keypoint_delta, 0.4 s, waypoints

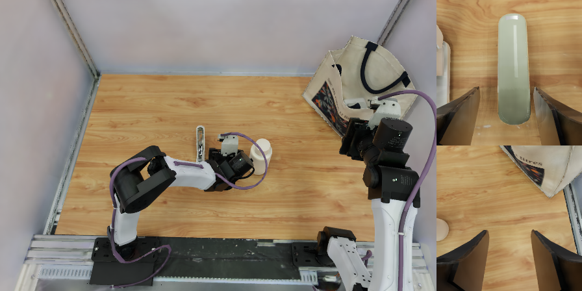R 362 675 410, 14 51 85, 99 1 -17, 50. L 15 942 473, 0 61 79, 100 5 -4, 60. Camera 970, -1 86 50, 100 1 0

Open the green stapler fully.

R500500500504500499495500501 L505504488499431538507438533
